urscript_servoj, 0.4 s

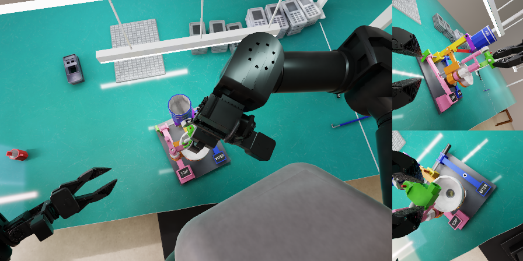R joints -84 -26 81 -110 19 -59 85, 317 15 247, 13 16 -98, -79 61 -1, 40. L joints -10 83 -66 -75 15 -73 -6, 275 301 151, 37 -89 -28, -85 -20 -48, 36. Camera 168 51 861, 27 -6 -96, -21 -98 0
servoj([-1.4669, -0.4504, 1.4202, -1.9272, 0.3369, -1.0331, 1.4894]) # right
rq_move(143) # right
servoj([-0.1669, 1.4550, -1.1484, -1.3044, 0.2676, -1.2704, -0.1079]) # left
rq_move(157) # left

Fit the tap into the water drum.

servoj([-1.4681, -0.4422, 1.4199, -1.9159, 0.3424, -1.0356, 1.4894]) # right
rq_move(255) # right
rq_move(154) # left
